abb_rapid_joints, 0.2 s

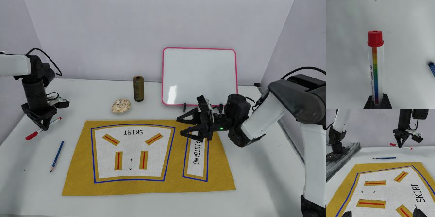R joints 24 121 46 71 -71 -1, 309 -93 128, -7 100 -2, 100 7 -5, 60. L joints -1 122 95 -69 -5 31, 382 407 58, -10 9 -99, -55 -83 -2, 9. Camera -178 16 620, 76 -6 -65, -5 -100 4
T_ROB_R: MoveAbsJ [23.6,120.7,45.8,71.3,-70.6,-0.8], vmax, fine, tool0;
T_ROB_R: g_MoveTo 59.8;
T_ROB_L: MoveAbsJ [-1.5,122.2,95.4,-69.1,-4.8,31.4], vmax, fine, tool0;
T_ROB_L: g_MoveTo 8.8;

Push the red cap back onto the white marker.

T_ROB_R: g_MoveTo 59.9;
T_ROB_L: MoveAbsJ [-0.6,119.9,88.1,-60.2,-2.4,32.6], vmax, fine, tool0;
T_ROB_L: g_MoveTo 0.0;
